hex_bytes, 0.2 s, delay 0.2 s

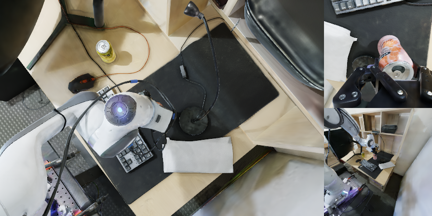R -24 823 67, 18 98 7, -35 0 94, 65. Camera 989, 0 100 9, 100 0 0

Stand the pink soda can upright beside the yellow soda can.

826A8B7F48038037EB429
